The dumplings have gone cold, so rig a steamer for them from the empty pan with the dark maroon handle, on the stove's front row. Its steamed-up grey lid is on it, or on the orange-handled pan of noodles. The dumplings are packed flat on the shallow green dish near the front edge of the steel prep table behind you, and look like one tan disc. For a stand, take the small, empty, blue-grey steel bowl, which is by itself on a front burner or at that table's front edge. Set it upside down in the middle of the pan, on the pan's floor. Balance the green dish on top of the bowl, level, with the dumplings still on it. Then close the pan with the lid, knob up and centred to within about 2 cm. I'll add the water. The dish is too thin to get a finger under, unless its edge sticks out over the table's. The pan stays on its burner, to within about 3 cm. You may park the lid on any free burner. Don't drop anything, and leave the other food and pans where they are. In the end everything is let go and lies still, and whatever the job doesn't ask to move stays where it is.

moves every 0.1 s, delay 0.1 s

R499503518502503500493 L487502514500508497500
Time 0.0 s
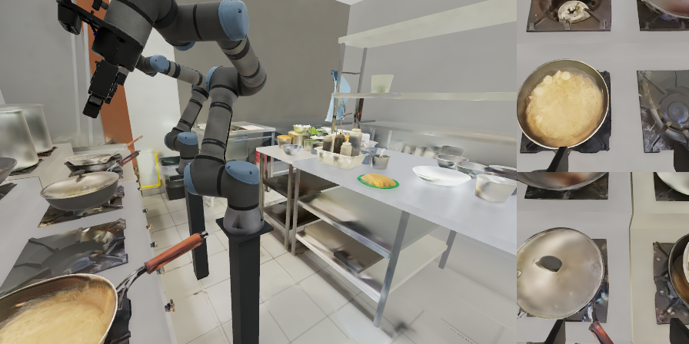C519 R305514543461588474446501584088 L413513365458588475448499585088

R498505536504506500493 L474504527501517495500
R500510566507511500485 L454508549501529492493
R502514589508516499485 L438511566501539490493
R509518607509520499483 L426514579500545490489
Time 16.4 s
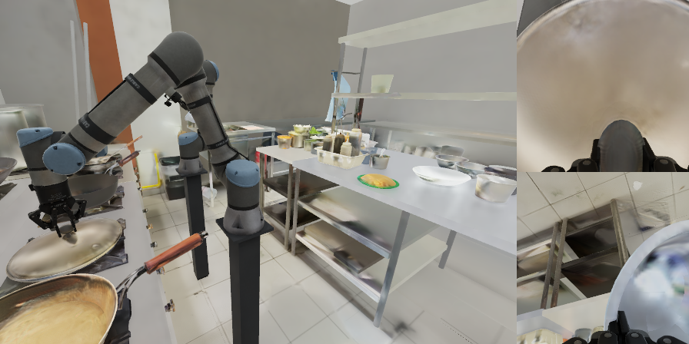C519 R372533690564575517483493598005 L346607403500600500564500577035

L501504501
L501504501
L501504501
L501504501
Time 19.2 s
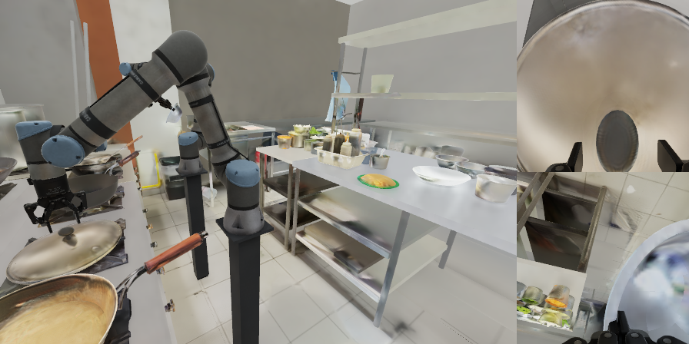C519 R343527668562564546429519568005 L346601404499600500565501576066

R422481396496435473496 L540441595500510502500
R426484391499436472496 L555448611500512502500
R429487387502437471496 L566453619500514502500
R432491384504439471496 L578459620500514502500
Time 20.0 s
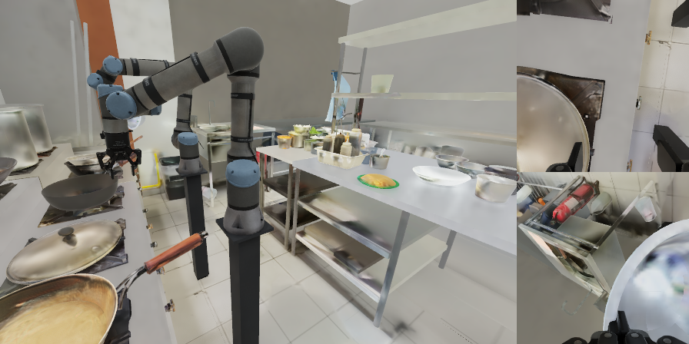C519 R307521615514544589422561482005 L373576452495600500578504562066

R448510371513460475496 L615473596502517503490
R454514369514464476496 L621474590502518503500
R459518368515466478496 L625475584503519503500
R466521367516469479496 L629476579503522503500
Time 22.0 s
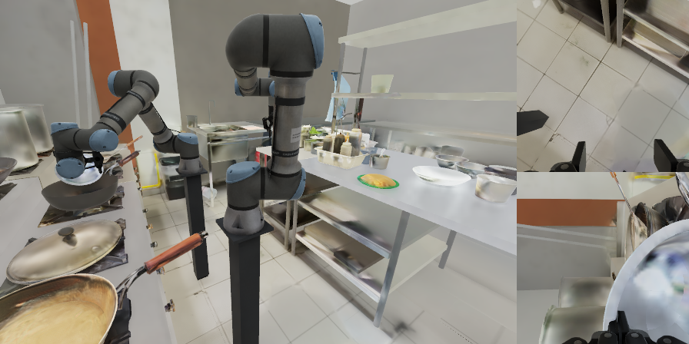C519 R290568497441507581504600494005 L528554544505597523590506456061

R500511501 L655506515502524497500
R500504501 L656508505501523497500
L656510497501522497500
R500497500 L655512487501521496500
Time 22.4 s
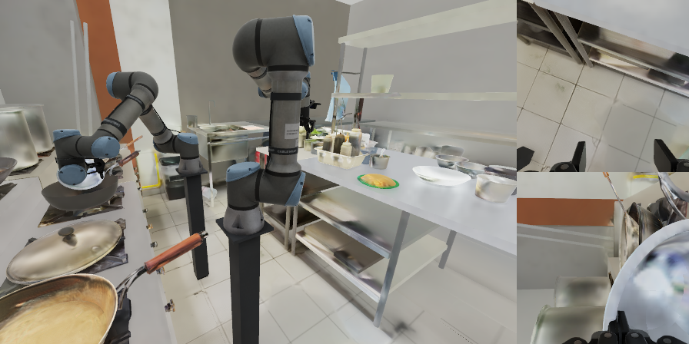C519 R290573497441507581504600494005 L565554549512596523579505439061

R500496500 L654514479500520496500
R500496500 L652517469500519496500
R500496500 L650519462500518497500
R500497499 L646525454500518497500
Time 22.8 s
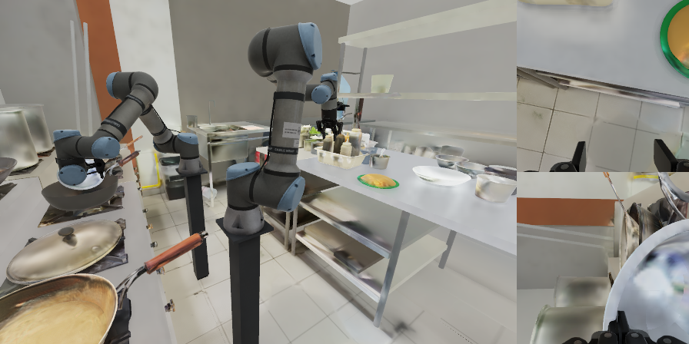C519 R290573497441507581504600495004 L601557545519596521568503427061

R500497499 L643530448500517497500
L623540449500515498500
L605548452499512498500
L572540464499509499500
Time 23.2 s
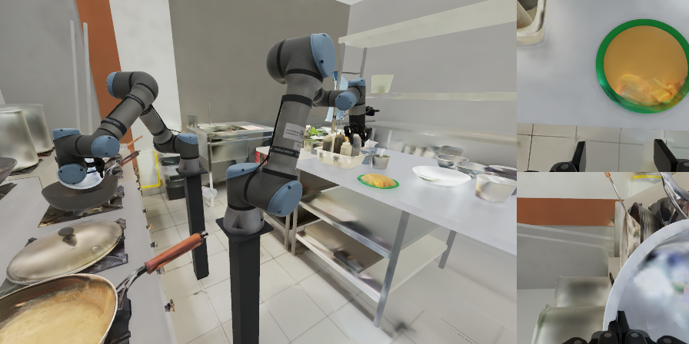C519 R290572497441507581504600494005 L634563534524595518557501418061

L545530476499505499500
L525519486500503500500
L513511493
L506507497
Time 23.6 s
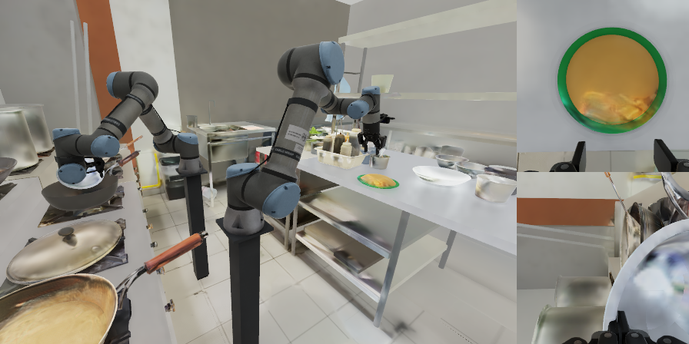C519 R290572497441507581504600494005 L648570528526595517552500415061

L503505499
L502504499
L501502500
hold
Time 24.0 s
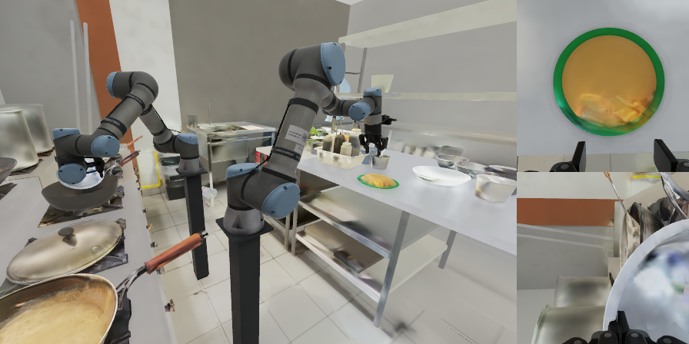C519 R290572497441507581504600494004 L649572527526595517552501415061

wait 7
R497510503 L517509512
R495519506 L536518524
R494526506 L553528535
R494529506 L565536541
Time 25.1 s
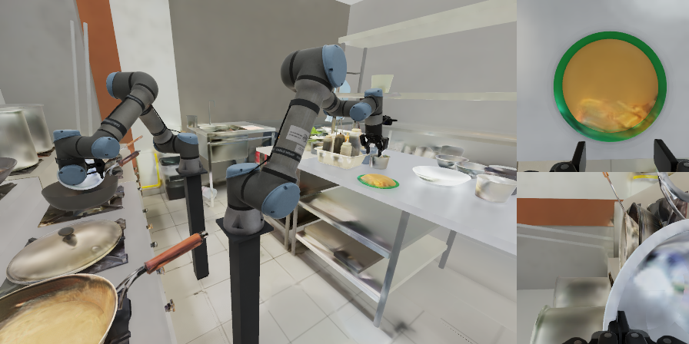C519 R290574497441507581504600494004 L653573530526595517552501415061

R497526502 L572540544
R500523498 L574542546
R505519492 L576543547
R509515487499500500496 L576543547
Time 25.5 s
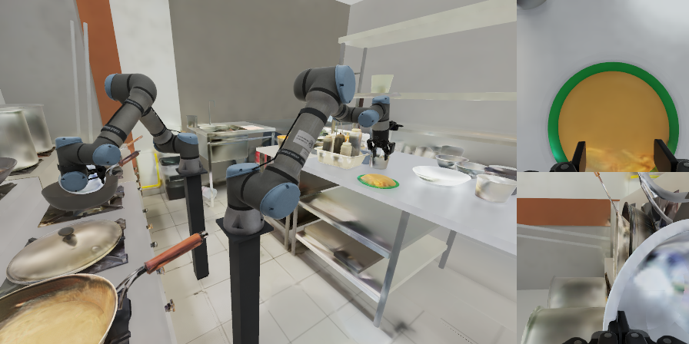C519 R289580498441507581504600494004 L669581540526595517552501415061

R513513482 L573545545
R514511479 L570546543
R515511478498500499496 L556551534
R515511477 L544555526
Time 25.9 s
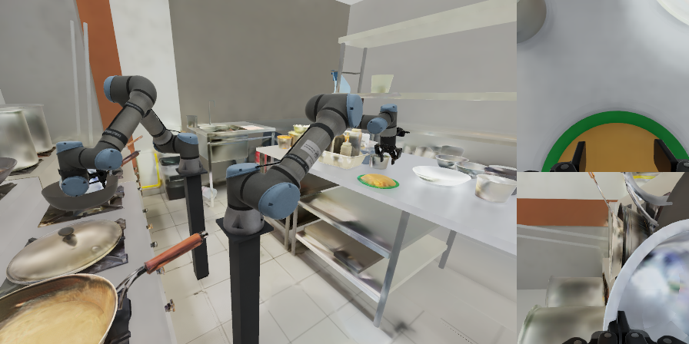C519 R292584495441507581504600494005 L687591552526595517552501415061

R514512479497500498514 L528559515
R512513481495500497505 L517561508
R510512484494500497515 L509554503
R509512486493500496514 L506546501
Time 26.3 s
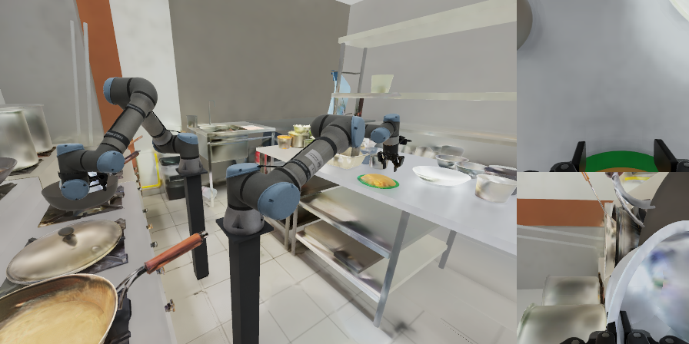C519 R295586490442510581506600492012 L695604557526595517552501415061

R507508489492500495517 L499533497
R506506490491500494520 L494524494
R505502493488500491523 L489516491
R504501494486500490522 L486509489
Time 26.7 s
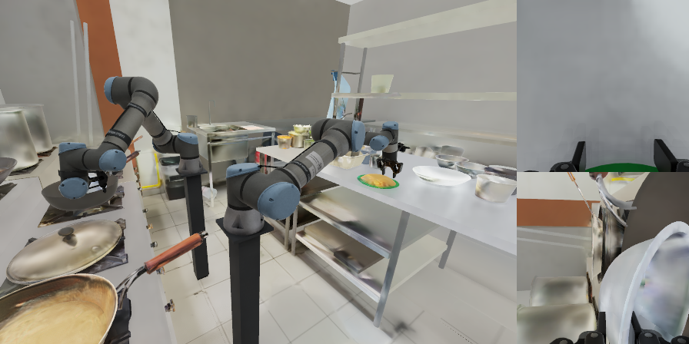C519 R297589488442517580509599486026 L695613557526595517552501415061

R503500495484499488523 L481503486
R502500496483499488522 L475502484
R501502498482500488525 L470501482
R500503499482500488523 L467500480
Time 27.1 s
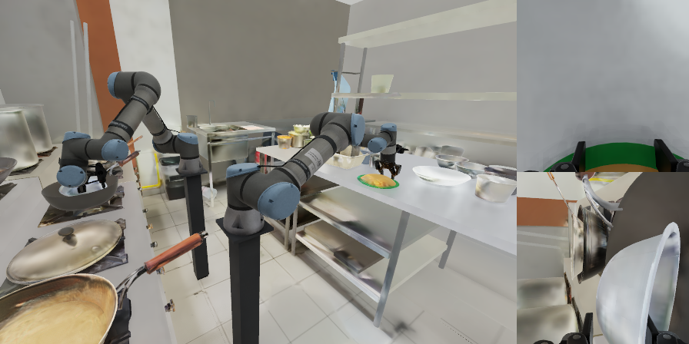C519 R298589487444531577518595474048 L691614554526595517552501415061

R499506500481500487527 L465501479
R498509501480500486525 L465501478
R498511502480500485522 L464502477
R498513502480500486521 L464501477
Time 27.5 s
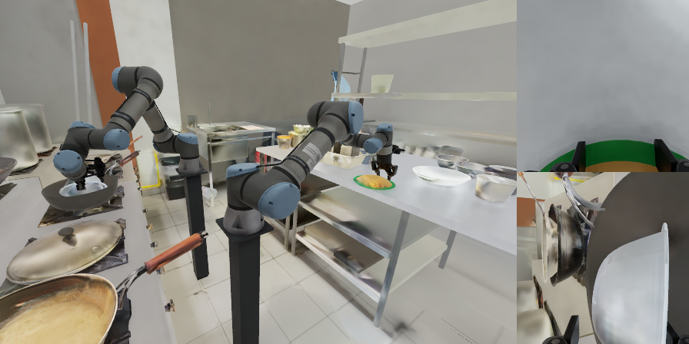C519 R297591487450551570530586459078 L682614549526595517552501415061

R498515502482500487510 L468502480
R498517501484500488508 L472501482
R498518501485499489500 L479501486
R498520501486499490500 L485501490
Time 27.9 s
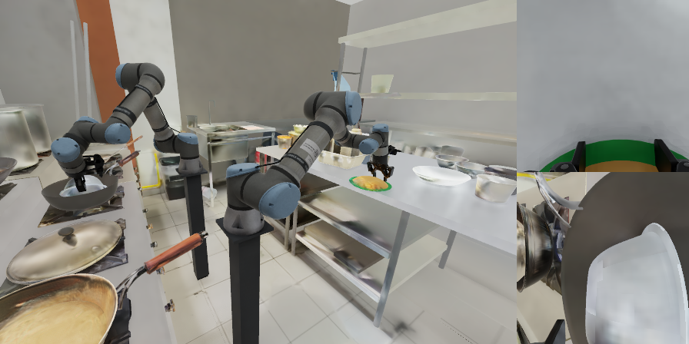C519 R297595487455564562537577448088 L675614545526595517552501415061

R499518500487500491500 L493487495
R500516499489500493500 L500473499
R502512497491500494500 L504460502
R503510495493500495500 L508450504
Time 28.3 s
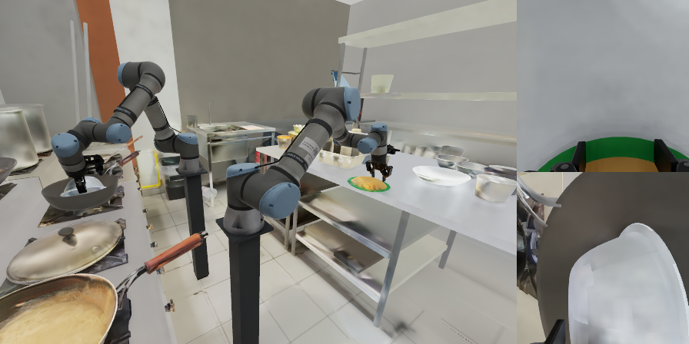C519 R297600488460573555543568441088 L672611543526595517552501415061

R504506494494500496500 L507459504
R504504493495500497500 L505471502
R505499492496500498500 L504483501
R506495491497500499500 L502491500
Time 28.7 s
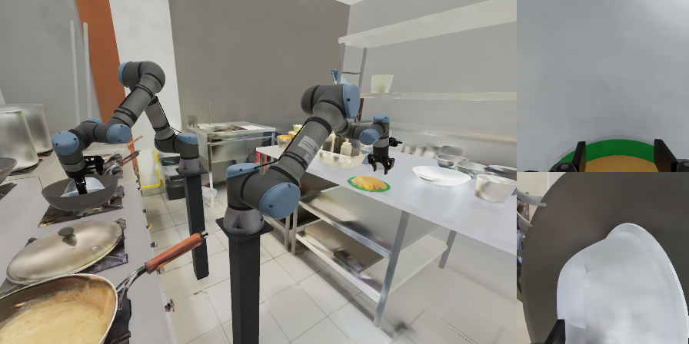C519 R298602486463577551546563437088 L674602544526595517552501415061

R508486488 L502496499
R511478484 L501498499
R514466478 L501499499
R517456474
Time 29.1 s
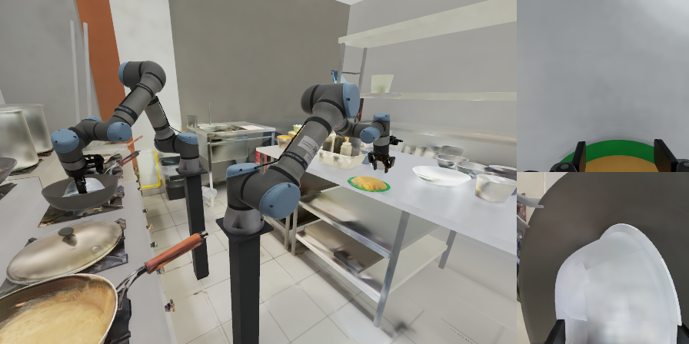C519 R300600484464578550546562437088 L674600545526595517552501415061

R520449471
R521444469
R517456476
R512468483
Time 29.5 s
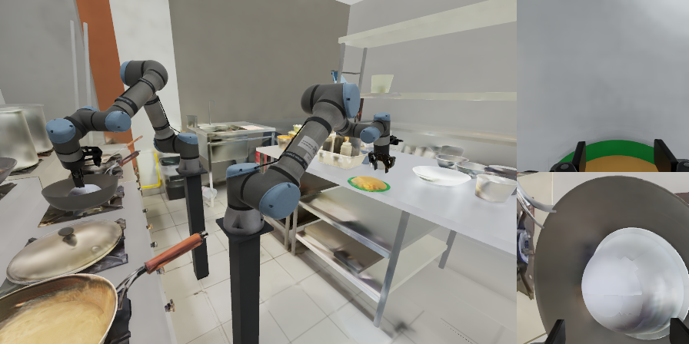C519 R304589478464578550546562436088 L674600544526595517552501415061

R507481490
R503489494
R502494496
R501496497
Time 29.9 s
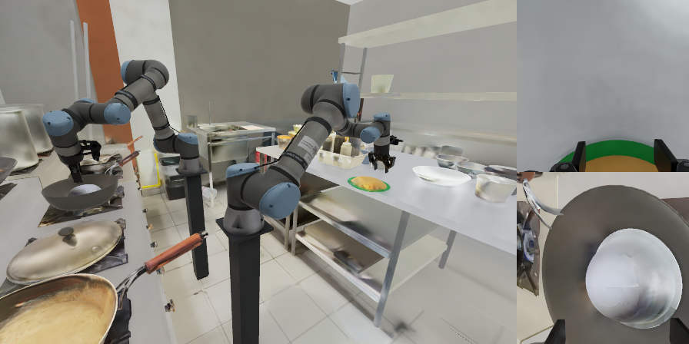C519 R306584475464578550546562436088 L674600544526595517552501415061

R500497498
R500498499
hold
hold
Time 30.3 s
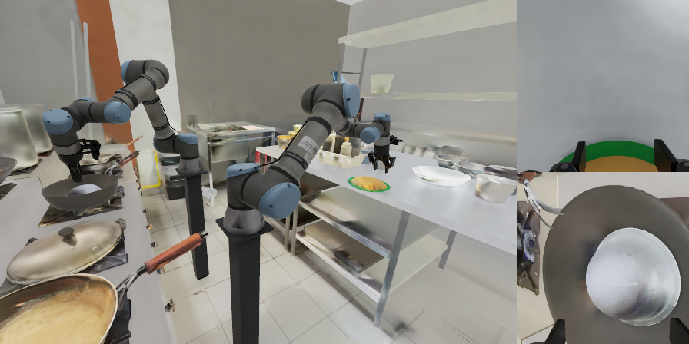C519 R306583474464579550546562436088 L674600544526595517552501415061

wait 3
R504486493497503500500 L494487497502503497500
R508471487494506502500 L488474493505506495500
R520460464486516504493 L478467488509512491495
R532454444478525506493 L469465483513516488495
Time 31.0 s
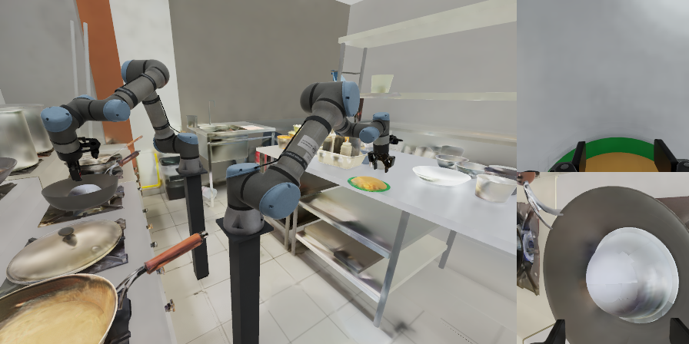C519 R307580473464580549544560434088 L673598544528594518550501414061

R543461424471535506490 L462470479517520486493
R551470411466542506490 L456475475521522484490
R556484402465547504493 L451482473525524484494
R559495397465551502493 L448486470528525483500
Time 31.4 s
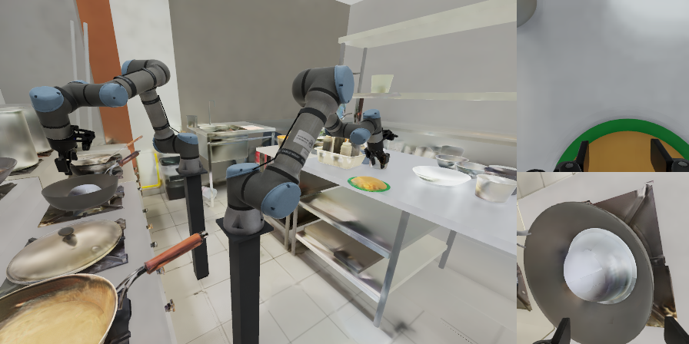C519 R316570457471588538522545413079 L665591539541588524537508407055

R560506395467552499493 L446491469532525484495
R561515395468553496493 L444493468534525485500
R560526396471552494492 L444496468536524486500
R559536398473552492493 L444498468537523487500
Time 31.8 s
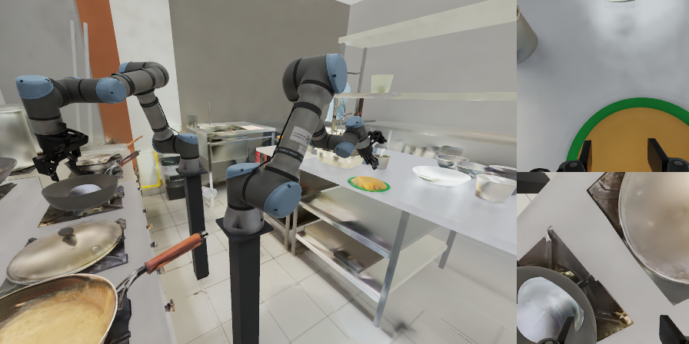C519 R330571432484596521481518403073 L653589532558574534520527406050

R551548411477545491495 L446501469538521489500
R544558423481539490500 L447503470539519490500
R532555445487528492500 L448507470540517492500
R522548463492519494500 L449508471541516493500
